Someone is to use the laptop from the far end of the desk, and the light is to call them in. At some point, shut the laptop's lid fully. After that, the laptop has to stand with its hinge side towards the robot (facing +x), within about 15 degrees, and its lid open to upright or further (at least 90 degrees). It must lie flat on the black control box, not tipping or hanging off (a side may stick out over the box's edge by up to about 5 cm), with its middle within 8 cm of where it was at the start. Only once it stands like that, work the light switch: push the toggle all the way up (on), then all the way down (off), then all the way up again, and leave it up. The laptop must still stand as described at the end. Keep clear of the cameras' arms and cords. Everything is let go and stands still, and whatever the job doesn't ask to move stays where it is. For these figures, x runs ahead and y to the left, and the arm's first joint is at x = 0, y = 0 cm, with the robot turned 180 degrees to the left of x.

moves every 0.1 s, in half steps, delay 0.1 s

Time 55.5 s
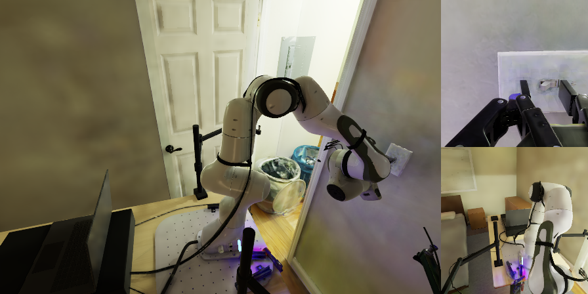C532 R681631428588498547498400498035e538552408

R514490510
R512498510496498504500
R510504508496500506500
R510504506496500506500
R510504506496500506500
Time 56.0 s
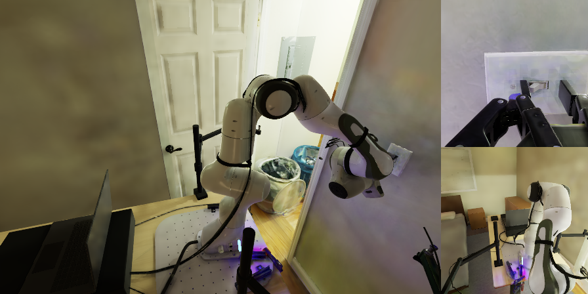C532 R682628429588497547498400498035e538552406

R510504506496500506500
R508504504
R506502502
R504504498
R502504496
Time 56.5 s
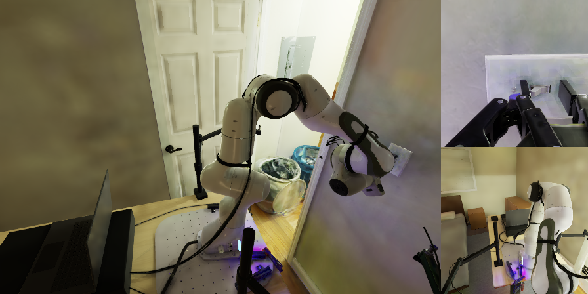C532 R683628430588500547500400500035e538552406

R500504498
hold
hold
hold
hold
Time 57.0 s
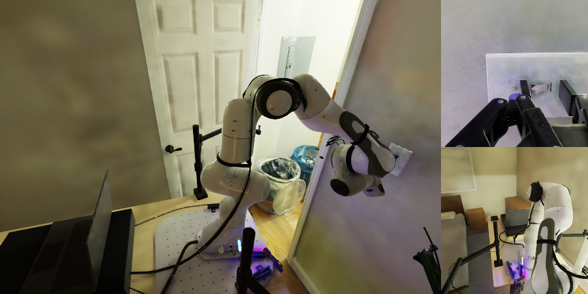C532 R684629429588500547500400500035e538552406

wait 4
R500494500
R500490500
R500486500
R500482500
R498474498
R496468498
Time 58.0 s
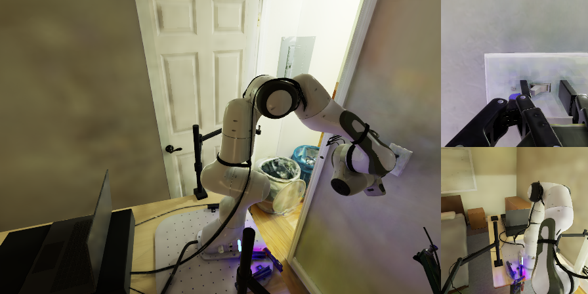C532 R684628430588500547500400500035e538552406

R492460500
R490452498
R490452500
R492456500504500494500
R494460500502500492500
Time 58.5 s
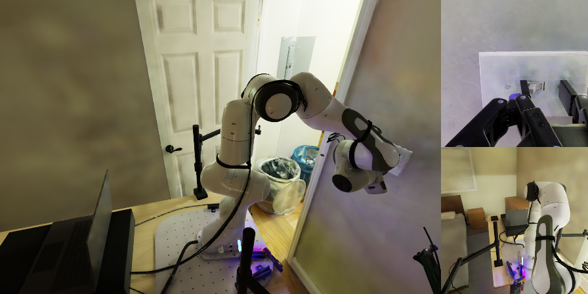C532 R684626429588503547503400501035e536551402

R494470502502500492500
R486486498500500494500
R478498496
R464498488502500496540
R454498484502500496540
